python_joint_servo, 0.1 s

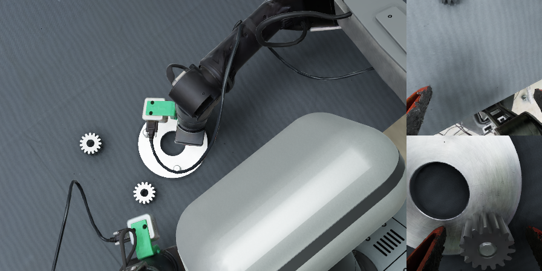R joints 14 162 -65 -32 -91 53, 333 -52 30, 5 5 -100, 68 -73 0, 68. L joints 0 134 -20 53 89 -87, 170 131 91, 11 -34 -93, -36 -89 28, 93. Camera 166 62 1037, 13 -11 -98, -64 -77 0
right.servo_j([0.240, 2.821, -1.127, -0.556, -1.595, 0.930])
right.gripper.move(0.068)
left.servo_j([-0.006, 2.335, -0.346, 0.919, 1.548, -1.524])
left.gripper.move(0.093)

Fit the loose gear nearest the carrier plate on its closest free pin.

right.servo_j([0.271, 2.818, -1.107, -0.526, -1.601, 0.947])
right.gripper.move(0.069)
